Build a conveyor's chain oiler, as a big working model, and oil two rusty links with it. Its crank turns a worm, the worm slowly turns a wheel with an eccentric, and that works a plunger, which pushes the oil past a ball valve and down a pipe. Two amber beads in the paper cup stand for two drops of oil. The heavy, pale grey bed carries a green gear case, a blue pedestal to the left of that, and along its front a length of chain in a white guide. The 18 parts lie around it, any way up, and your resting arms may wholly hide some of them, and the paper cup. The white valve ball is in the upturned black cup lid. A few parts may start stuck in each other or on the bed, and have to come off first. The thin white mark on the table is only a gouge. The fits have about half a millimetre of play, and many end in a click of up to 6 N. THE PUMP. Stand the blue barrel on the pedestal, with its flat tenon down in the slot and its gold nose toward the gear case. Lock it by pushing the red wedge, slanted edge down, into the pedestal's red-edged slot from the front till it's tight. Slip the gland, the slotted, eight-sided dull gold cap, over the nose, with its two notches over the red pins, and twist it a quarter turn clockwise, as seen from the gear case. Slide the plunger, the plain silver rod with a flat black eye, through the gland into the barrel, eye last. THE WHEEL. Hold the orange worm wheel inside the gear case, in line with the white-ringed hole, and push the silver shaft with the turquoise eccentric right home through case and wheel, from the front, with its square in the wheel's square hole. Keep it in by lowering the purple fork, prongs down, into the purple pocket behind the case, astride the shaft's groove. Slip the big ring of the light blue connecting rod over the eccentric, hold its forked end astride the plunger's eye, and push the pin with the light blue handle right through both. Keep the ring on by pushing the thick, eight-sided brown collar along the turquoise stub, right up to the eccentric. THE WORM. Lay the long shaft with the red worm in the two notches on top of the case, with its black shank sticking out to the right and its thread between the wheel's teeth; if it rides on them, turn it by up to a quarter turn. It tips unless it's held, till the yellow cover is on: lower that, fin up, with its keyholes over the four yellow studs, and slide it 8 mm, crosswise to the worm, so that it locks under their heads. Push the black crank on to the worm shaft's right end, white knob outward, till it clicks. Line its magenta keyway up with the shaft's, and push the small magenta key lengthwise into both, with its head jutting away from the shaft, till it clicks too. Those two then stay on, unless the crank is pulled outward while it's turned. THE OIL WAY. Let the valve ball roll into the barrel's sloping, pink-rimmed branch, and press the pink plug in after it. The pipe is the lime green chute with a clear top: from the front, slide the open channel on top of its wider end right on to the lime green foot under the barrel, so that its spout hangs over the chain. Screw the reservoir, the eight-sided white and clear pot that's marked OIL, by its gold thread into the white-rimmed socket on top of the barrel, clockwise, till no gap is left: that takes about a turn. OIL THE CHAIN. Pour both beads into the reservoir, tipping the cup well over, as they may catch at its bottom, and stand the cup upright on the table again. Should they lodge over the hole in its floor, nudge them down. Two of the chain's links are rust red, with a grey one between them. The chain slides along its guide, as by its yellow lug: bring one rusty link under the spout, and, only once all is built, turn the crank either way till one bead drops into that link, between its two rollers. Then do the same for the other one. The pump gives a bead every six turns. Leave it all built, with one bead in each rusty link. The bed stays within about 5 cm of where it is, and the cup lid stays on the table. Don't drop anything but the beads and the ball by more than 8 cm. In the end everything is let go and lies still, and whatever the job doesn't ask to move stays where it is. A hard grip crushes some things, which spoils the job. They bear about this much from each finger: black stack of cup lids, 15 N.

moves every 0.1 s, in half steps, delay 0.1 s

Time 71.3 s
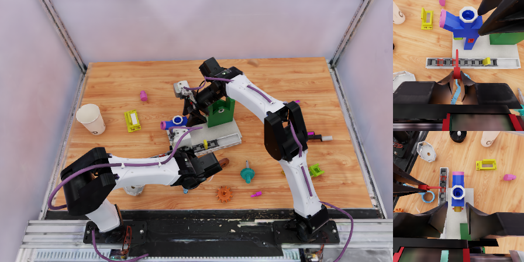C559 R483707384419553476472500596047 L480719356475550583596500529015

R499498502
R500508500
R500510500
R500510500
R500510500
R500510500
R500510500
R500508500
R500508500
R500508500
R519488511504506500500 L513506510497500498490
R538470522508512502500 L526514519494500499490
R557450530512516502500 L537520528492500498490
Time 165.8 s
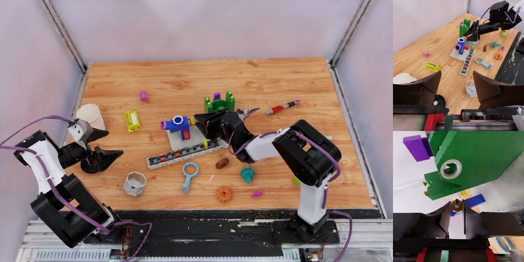C559 R495714390449535579510593465027 L432687353576521561563500422085

R516502504502542485500
R522500506501550482500
R525494509503540486500
R523492508501528489500
R523492508501516494500
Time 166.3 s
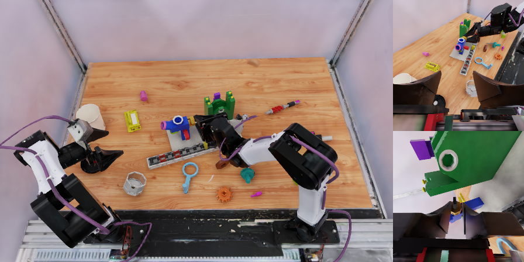C559 R495716390467537587511593464027 L432687353576521561563500422085

R518490508501512498500
R513488505501508498500
R511488504500506500500
R508486502
R504486500
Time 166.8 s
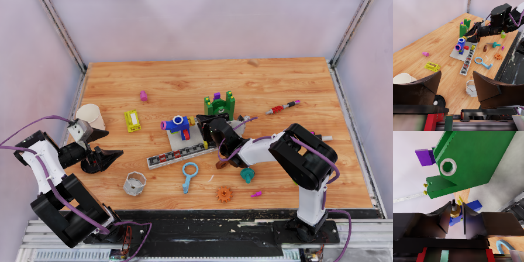C559 R497716391473538588511592464027 L432687353576521561563500422085

R502492501
hold
R500506500
R500506500
R500504500
R500504500
R500504500
R500504500
R500504500
hold
R500504500
R500506500
R500506500
R500506500
R500506500
R498506499
R498506499
R498506499500500500473
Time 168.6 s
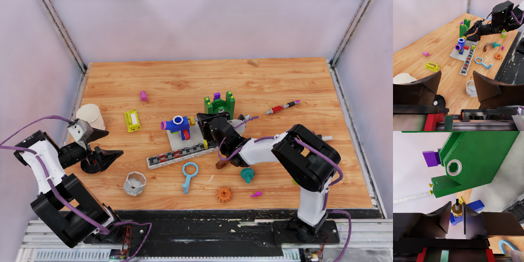C559 R498714391473537589510593464027 L432687353576521561563500422085

R500506500500500500473
R500506500500500500482
R500504500501500498489
R501504498501500498489
R501502498501500498489
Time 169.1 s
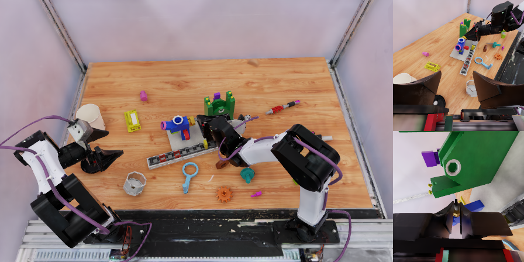C559 R498714391473537589510593464012 L432687353576521561563500422085

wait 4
R498502499
R496502500
R494502499
R492502498
R494500499
R494500499
R496500500
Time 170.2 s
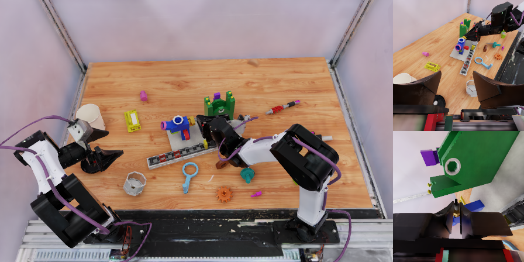C559 R497714391473537589510593464012 L432687353576521561563500422085

R496500500
R496500500
hold
hold
hold
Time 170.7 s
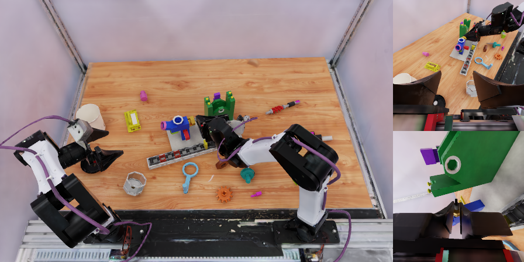C559 R497714391473537589510593465012 L432687353576521561563500422085

hold
hold
R502500501
R503500502
R503500502500500500516
R503500499500500500516
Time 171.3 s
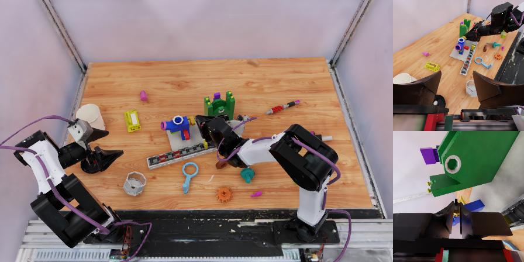C559 R496714391474537589510593465013 L432687353576521561563500422085

R502500501500500500515
hold
R502496501
R502496501
R502496501
R504496500
R504496500
R504496500
R504496500
R503496499
R501496498
R501496498
R501496498
R501496498
R502496497
R502496497
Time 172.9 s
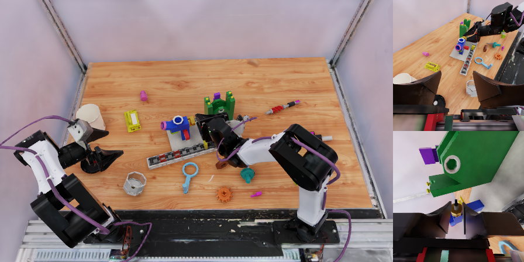C559 R496715391474537589511593464027 L432687353576521561563500422085

R502498497
hold
hold
hold
hold
hold
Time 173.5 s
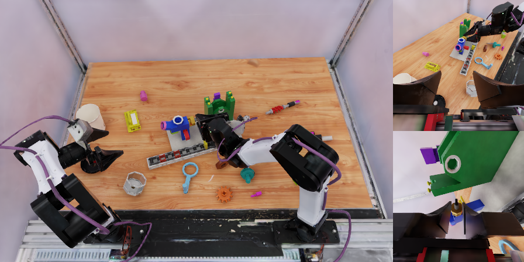C559 R497714391473537589511593465027 L432687353576521561563500422085

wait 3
R502500501500500500473
R502500501500500500473
R502500501500500500483
R502500501500500500489
R502500501500500500489
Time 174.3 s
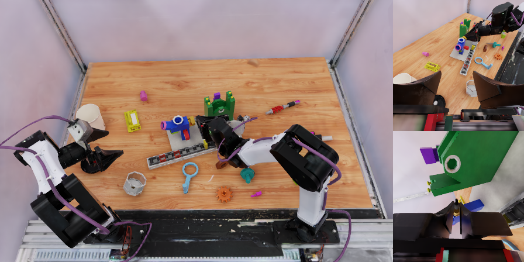C559 R497714391473537589511593464012 L432687353576521561563500422085

R500500500500500500489
hold
hold
hold
hold
hold
R497502501
R496502500
R496500500
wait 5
R501500503
R501500503500500500516
R501500503500500500516
R500500500500500500515
hold
hold
hold
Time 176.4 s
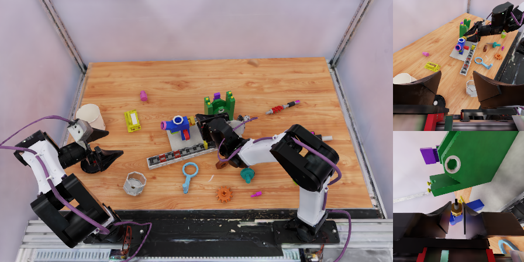C559 R497714391473537589511593464027 L432687353576521561563500422085

hold
hold
R499500502
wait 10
R499500502500500500473
R499500502500500500473
R499500502500500500483
R499500502500500500489
R497500501500500500489
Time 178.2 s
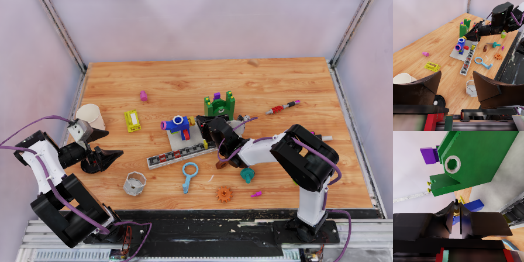C559 R497714391473537589511593465012 L432687353576521561563500422085

R499500502500500500489
hold
hold
hold
hold
hold
R500502500
R498502499
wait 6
R500500500
R500500500500500500516
R500500500500500500516
R500500500500500500515
hold
hold
hold
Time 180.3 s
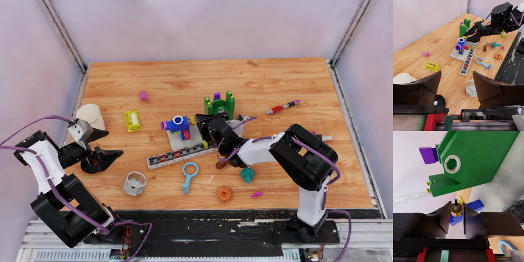C559 R496715391473537589511593465027 L432687353576521561563500422085

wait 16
R502498497
R502498497
hold
R504504498
R504508498
R504508498
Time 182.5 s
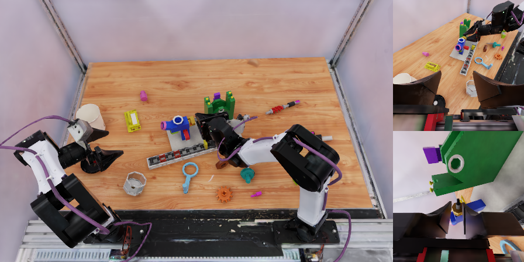C559 R497714391473536589511593465027 L432687353576521561563500422085

R503506499498500499473
R500504500500500500473
R500502500500500500483
R498502499500500500489
R500502500500500500489
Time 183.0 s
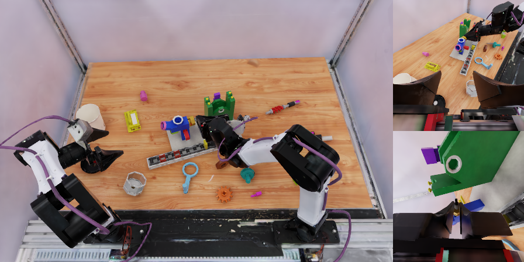C559 R497714391473537589510593465012 L432687353576521561563500422085

R500502500500500500489
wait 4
R503502502486500497490
R505502503473500491490
R503502502461500487490
R500502500452498484490
R499504497449498485490
R502506497447498484490
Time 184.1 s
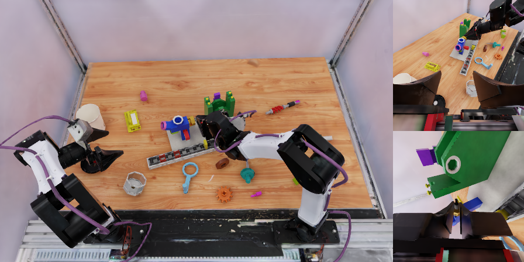C559 R497714391475551582515586451012 L432687353576521561563500422085

R504506498447500484490
R505506496446500486490
R502506497446502486490
R501506494447502488490
R501506494459502491490
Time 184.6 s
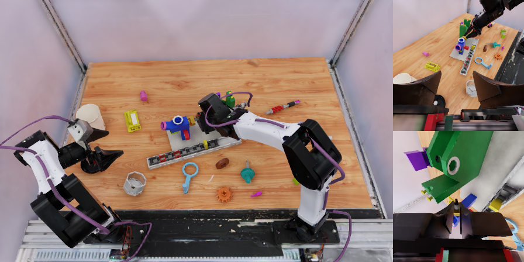C559 R497714390481575564524566429012 L432687353576521561563500422085

R501506494474502497490
R503504495485502498490
R502504497491502500490
R499502497491500500490
R499502497491500500490
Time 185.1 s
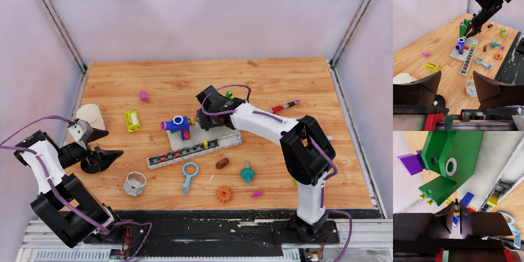C559 R497715390483582555524558422012 L432687353576521561563500422085

R498502496494500499490
R498502496
hold
hold
R498502499498500499514
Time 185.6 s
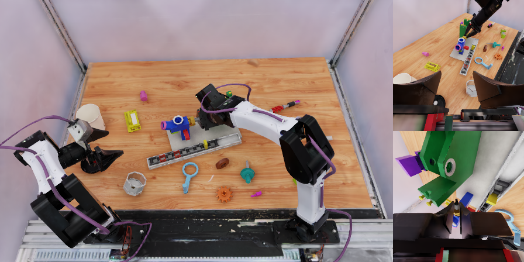C559 R498715390484583553524555420012 L432687353576521561563500422085

R498502499500500500513
R499502502500500500512
R501502503
hold
hold
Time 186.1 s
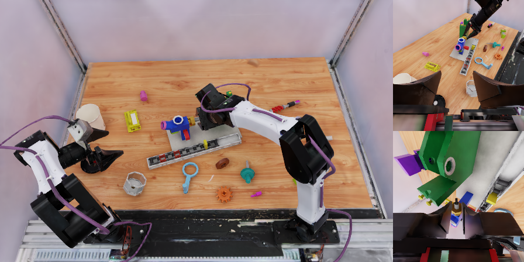C559 R497715390484584552524555420024 L432687353576521561563500422085

hold
R499502502514500503500
R497500501528500507500
R502500501540500511500
R500484500550500512500
R496468500554498514500
R496470500555498513500
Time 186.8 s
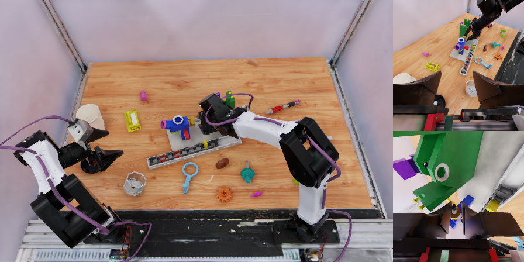C559 R498718391480574564519567428025 L432687353576521561563500422085

R496472500556498511500
R497472498558498512500
R495472497558498512500
R496470495558496512500
R496474495542496507500
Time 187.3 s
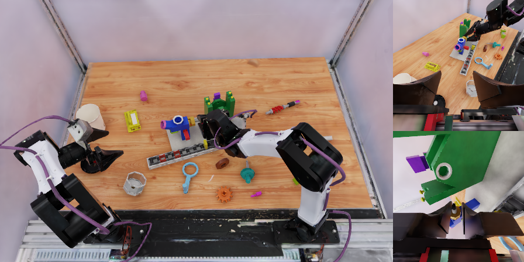C559 R498717391475551582512586450025 L432687353576521561563500422085

R495476497530498503500
R497480498520498502500
R498484495514500499500
R502494492508500498500
R504502489506500497500
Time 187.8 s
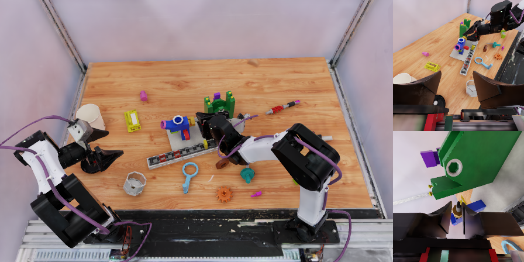C559 R497714392473538588509592463025 L432687353576521561563500422085

R503502490505500496500
R501500494
R500494500
R500494500
hold
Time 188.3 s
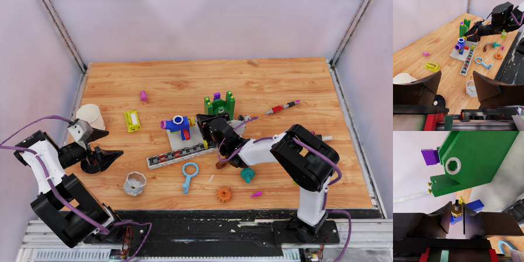C559 R497714391473537589511593465025 L432687353576521561563500422085

hold
hold
R495498497505500503500
R489498496513500505500
R487498495515500506500
R489502499511500504500
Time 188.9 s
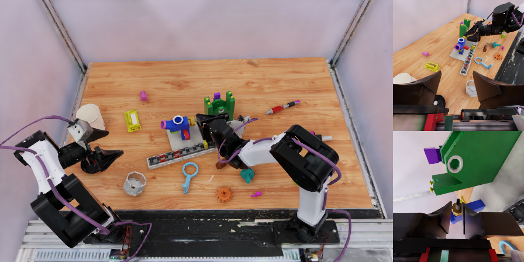C559 R496713390473534590510594468025 L432687353576521561563500422085

R496504502505502503500
R500500504
R501504503
R501506503500500500476
R499508502498500499476
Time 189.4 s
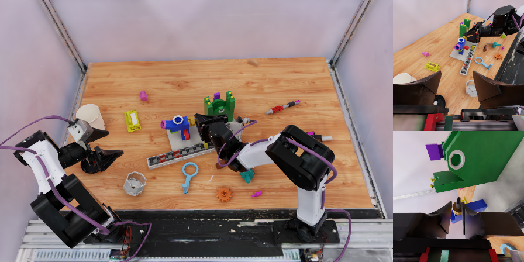C559 R496713390473530591508595471020 L432687353576521561563500422085

R499504502500500500485
R499498502500500500489
R499498502500500500489
R499498502500500500489
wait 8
R501500503488500498490
R502500505473500494490
R502500504460500489490
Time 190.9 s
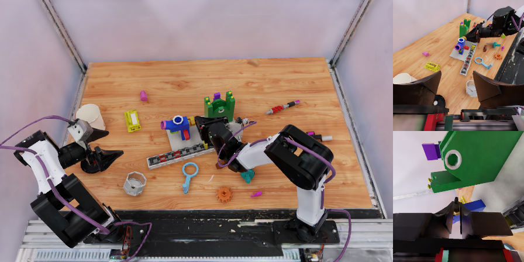C559 R495714390473531591509595470013 L432687353576521561563500422085

R503502499451500486490
R504504498448498487490
R504504498447500488490
R504506498446500490490
R505506496446500490490
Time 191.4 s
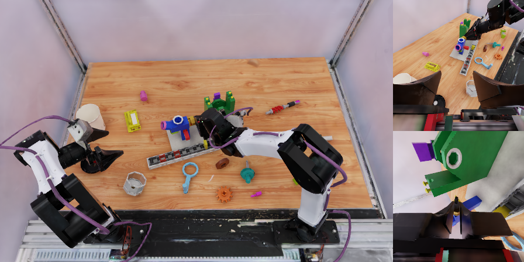C559 R495714390477556580519583447013 L432687353576521561563500422085

R505506496445502492490
R506506494447504493490
R506506494447504493490
R506506494447506493490
R506506494447506493490
